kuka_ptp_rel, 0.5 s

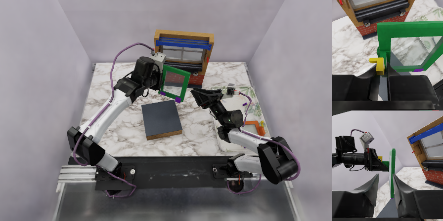R joints 24 71 22 79 -15 43, 296 -99 316, 66 58 49, 75 -44 -49, 30. L joints -34 87 90 -35 -2 -7, 367 64 295, 72 -44 -53, -48 -87 8, 12. Camera -167 47 949, 50 -1 -87, -2 -100 0

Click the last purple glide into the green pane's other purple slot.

R: PTP_REL {A1 -0.16, A2 -0.28, A3 0.05, A4 -0.37, A5 -0.27, A6 0.04}
R: GRIP(30.4)
L: PTP_REL {A1 0.01, A2 -0.07, A3 -0.12, A4 0.03, A5 0.00, A6 0.00}
L: GRIP(0.0)
